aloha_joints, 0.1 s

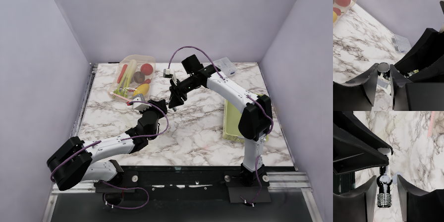R joints 34 114 104 -49 -49 -28, 309 47 202, -16 82 -56, 94 -6 -35, 35. L joints -51 69 27 37 -45 -49, 305 94 211, 99 -9 -7, -1 -71 71, 22. Camera -172 63 918, 52 0 -86, 0 -100 -1
[-0.896, 1.209, 0.470, 0.646, -0.791, -0.858, 0.24, 0.596, 1.991, 1.820, -0.861, -0.860, -0.486, 0.40]

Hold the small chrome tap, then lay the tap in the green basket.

[-0.896, 1.209, 0.470, 0.646, -0.791, -0.858, 0.00, 0.597, 1.983, 1.824, -0.864, -0.860, -0.486, 0.38]
